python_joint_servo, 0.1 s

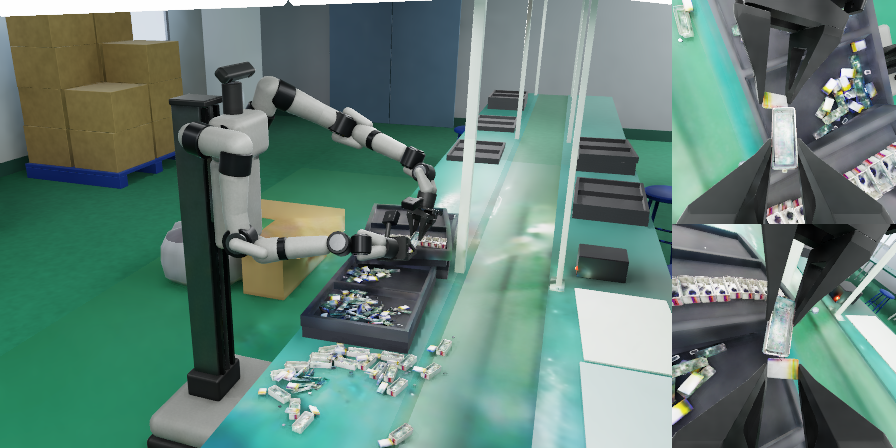R joints 5 7 -10 -107 -25 5 -61, 532 26 164, 40 83 -38, 91 -29 31, 30. L joints -58 24 -54 -64 -3 5 -78, 539 81 195, -14 -34 -93, -96 29 3, 23. Camera 920 -1652 875, -32 88 -34, 94 35 0
right.servo_j([0.087, 0.119, -0.176, -1.860, -0.442, 0.081, -1.067])
right.gripper.move(0.030)
left.servo_j([-1.015, 0.428, -0.939, -1.124, -0.045, 0.092, -1.362])
left.gripper.move(0.023)

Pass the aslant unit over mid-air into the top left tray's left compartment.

right.servo_j([0.090, 0.121, -0.174, -1.864, -0.443, 0.084, -1.067])
right.gripper.move(0.044)
left.servo_j([-1.018, 0.427, -0.940, -1.126, -0.042, 0.095, -1.363])
left.gripper.move(0.015)
